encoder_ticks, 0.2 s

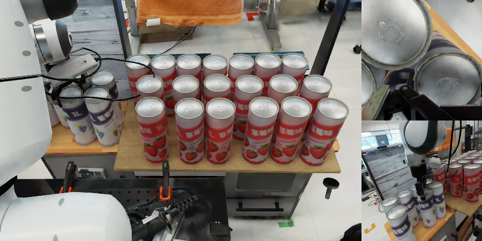R joints 10 37 9 -110 -10 146 -20, 586 206 195, -1 0 -100, -72 70 1, 79. Camera -131 -209 908, 66 6 -75, 5 -100 -4
2158,2464,2156,799,1936,3709,1818,79

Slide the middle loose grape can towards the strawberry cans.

2160,2459,2153,786,1933,3718,1820,71
